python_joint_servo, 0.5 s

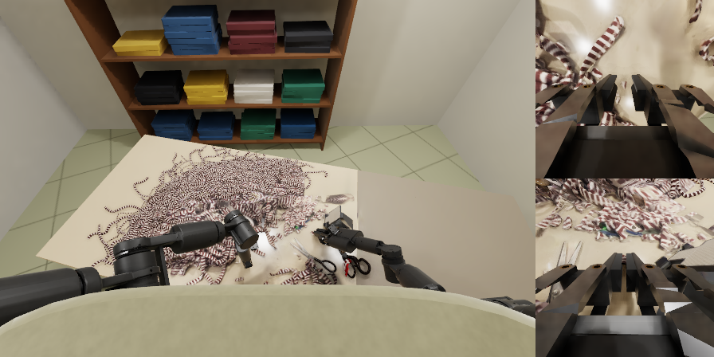R joints -76 85 85 -30 86 32 -110, 584 -206 33, 53 48 -70, 67 -74 0, 5. L joints -120 -115 159 -16 -25 51 18, 465 101 37, 2 -3 -100, -95 -31 -1, 21. Torso joints 364. Base. Camera 120 0 971, 64 2 -77, 0 -100 -2
right.servo_j([-1.322, 1.477, 1.489, -0.516, 1.497, 0.558, -1.918])
right.gripper.move(0.005)
left.servo_j([-2.094, -2.015, 2.778, -0.284, -0.438, 0.890, 0.306])
left.gripper.move(0.021)
torso.move(0.364)
base.move(0.000, 0.000, 0.000)

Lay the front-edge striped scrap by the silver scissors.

right.servo_j([-1.319, 1.468, 1.478, -0.516, 1.502, 0.564, -1.908])
right.gripper.move(0.001)
left.servo_j([-2.094, -2.013, 2.783, -0.279, -0.442, 0.888, 0.302])
left.gripper.move(0.022)
torso.move(0.356)
